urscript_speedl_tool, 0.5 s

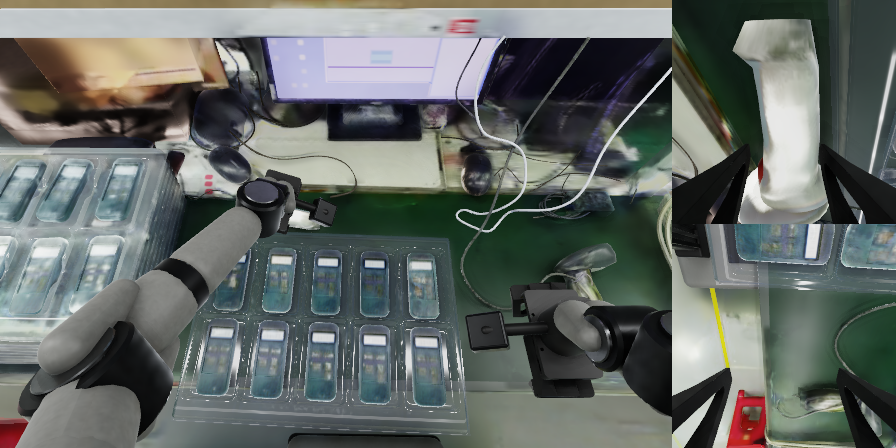R 260 546 106, 0 100 0, -1 0 100, 89. L -123 669 399, -11 95 29, -26 25 -93, 58. Camera 700, -1 88 48, 100 1 0

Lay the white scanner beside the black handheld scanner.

speedl(in_tool([0.028, 0.008, -0.007, -0.30, 0.55, -0.36]), a=5) # right
rq_move(50) # right
speedl(in_tool([0.000, -0.008, -0.048, 0.08, 0.12, 0.02]), a=5) # left
rq_move(158) # left
